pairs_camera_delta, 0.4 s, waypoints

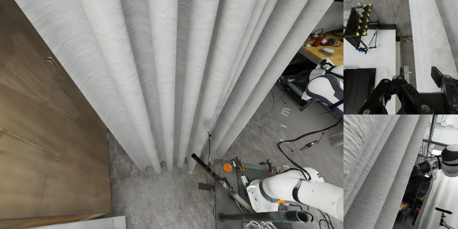R 660 -212 845, -23 -18 96, -94 28 -17, 55. Camera 1143, 0 -55 -83

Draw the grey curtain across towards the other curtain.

position x=-62 y=-18 z=+13 rotation rx=+15.5 ry=-24.0 rz=-17.1 grip=+1
